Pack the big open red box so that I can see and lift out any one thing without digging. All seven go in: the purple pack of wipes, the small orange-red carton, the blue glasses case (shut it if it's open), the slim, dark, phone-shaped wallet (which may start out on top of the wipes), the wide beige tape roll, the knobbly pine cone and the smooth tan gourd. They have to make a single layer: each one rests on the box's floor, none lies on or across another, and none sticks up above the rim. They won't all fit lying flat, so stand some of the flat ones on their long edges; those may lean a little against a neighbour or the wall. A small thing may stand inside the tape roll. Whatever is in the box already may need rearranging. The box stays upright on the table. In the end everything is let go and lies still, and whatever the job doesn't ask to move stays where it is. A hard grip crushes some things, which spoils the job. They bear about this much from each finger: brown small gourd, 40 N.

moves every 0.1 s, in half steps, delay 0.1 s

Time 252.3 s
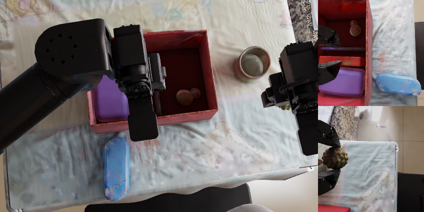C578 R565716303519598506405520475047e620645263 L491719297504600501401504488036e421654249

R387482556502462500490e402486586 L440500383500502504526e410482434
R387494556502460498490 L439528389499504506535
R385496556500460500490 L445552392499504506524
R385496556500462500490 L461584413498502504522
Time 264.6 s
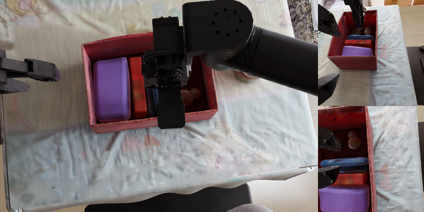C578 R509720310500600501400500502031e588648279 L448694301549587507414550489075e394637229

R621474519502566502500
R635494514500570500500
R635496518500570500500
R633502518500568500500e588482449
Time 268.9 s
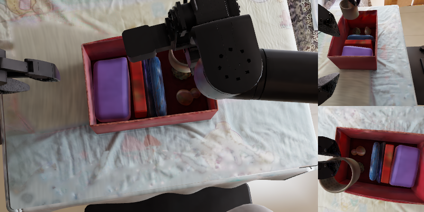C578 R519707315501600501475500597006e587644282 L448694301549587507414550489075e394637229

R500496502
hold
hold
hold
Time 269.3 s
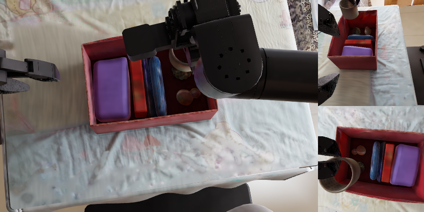C578 R519706315501600501475499597006e586644281 L448694301549587507414550489075e394637229

hold
R496516500
R494534499
R498562496
R500578496e495524489
R501586494e493526487
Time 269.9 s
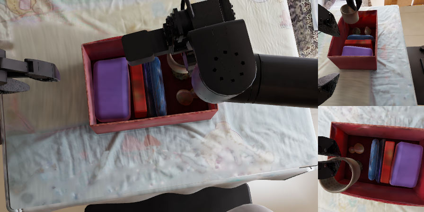C578 R518717316500600502475498597006e586649280 L448694301549587507414550489075e394637229

R502584496
R503588492
R503588492
R501568494
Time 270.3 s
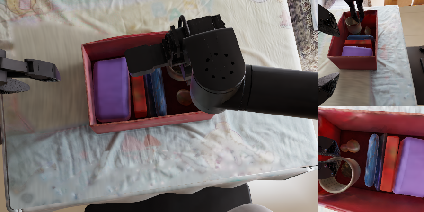C578 R518734316501600502474498597006e584655277 L448694301549587507414550489075e394637229

R503550494
R500528498
R500516496
R498508498
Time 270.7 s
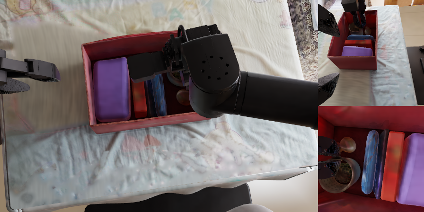C578 R518741315501600502475499597006e583659274 L448694301549587507414550489075e394637229

R498504498
hold
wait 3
R500502498498500500514
R500502500500500500509
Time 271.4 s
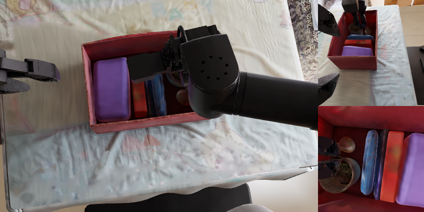C578 R518741315501600501475499597007e583659274 L448694301549587507414550489075e394637229

R500500500500500500507
hold
R500490500
R500480500
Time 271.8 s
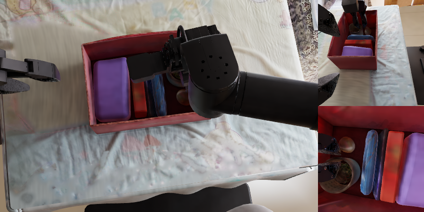C578 R518741315501600500475500597014e583658275 L448694301549587507414550489075e394637229

R502446504
R506416505
R529394509504500500514
R558388506502500500514
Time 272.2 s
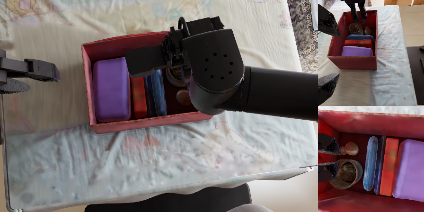C578 R519726314500600500475500597017e588652277 L448694301549587507414550489075e394637229

R580394504502500500529
R586398503504500500522
R590404502502500500532
R586410501502500500523e582422483
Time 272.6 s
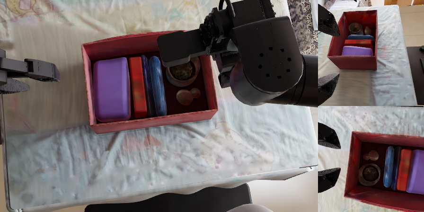C578 R537705313501600500475500597048e603640277 L448694301549587507414550489075e394637229

R562434503502502500521e560432486
R542452506504500498512
R520480502502500500506
R508494501
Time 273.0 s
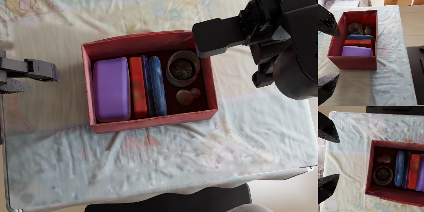C578 R546696314501600501475499597069e612631275 L448694301549587507414550489075e394637229

hold
hold
hold
hold
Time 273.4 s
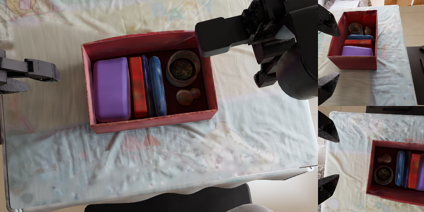C578 R546696314500600501475499597069e613630274 L448694301549587507414550489075e394637229

hold
hold
hold
hold
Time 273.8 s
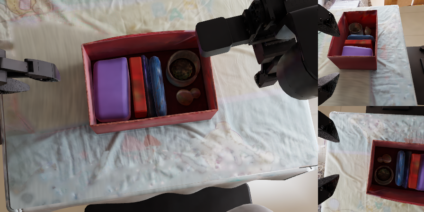C578 R546696314500600501475499597069e613630274 L448694301549587507414550489075e394637229

hold
hold
hold
hold
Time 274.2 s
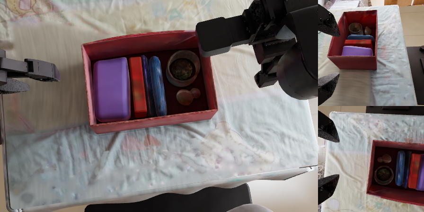C578 R546696314500600501475499597069e613630274 L448694301549587507414550489075e394637229

done
